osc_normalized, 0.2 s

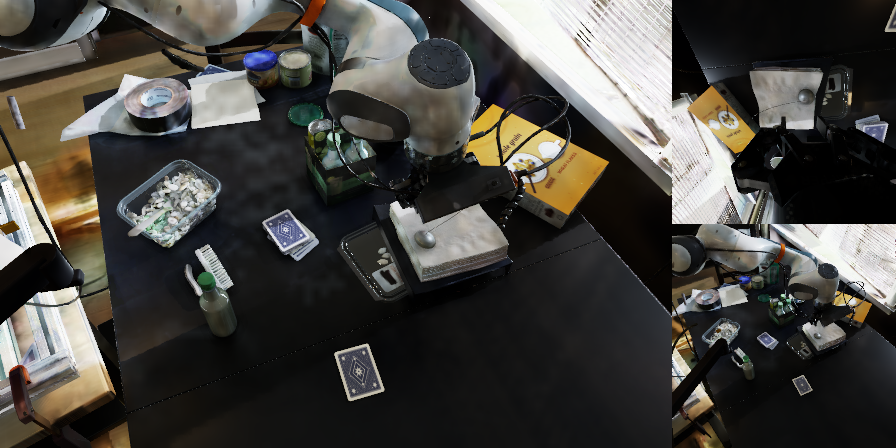R 709 -348 177, 25 11 -96, -94 28 -21, 58. Camera 265 -736 844, 33 52 -79, 84 -54 -1

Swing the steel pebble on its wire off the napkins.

[-0.014, -0.014, -0.039, -0.030, -0.006, 0.229, -0.32]
